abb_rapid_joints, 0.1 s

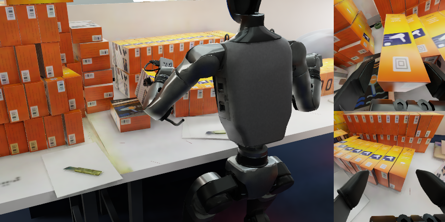R joints -3 -24 -62 -37 6 57 77, 229 -285 185, 90 33 -28, 33 -94 -6, 82. L joints -25 43 -16 -31 -48 54 39, 340 149 134, 91 1 -41, -13 -94 -32, 75. Camera -752 578 538, 84 -37 -40, -40 -92 0
T_ROB_R: MoveAbsJ [-2.8,-24.0,-61.6,-36.6,6.0,57.1,77.5], vmax, fine, tool0;
T_ROB_R: g_MoveTo 81.8;
T_ROB_L: MoveAbsJ [-24.7,42.9,-15.6,-30.9,-47.9,54.4,38.7], vmax, fine, tool0;
T_ROB_L: g_MoveTo 74.8;

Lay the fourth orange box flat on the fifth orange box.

T_ROB_L: MoveAbsJ [-24.7,42.9,-15.6,-31.0,-47.9,54.4,38.6], vmax, fine, tool0;
T_ROB_L: g_MoveTo 35.0;
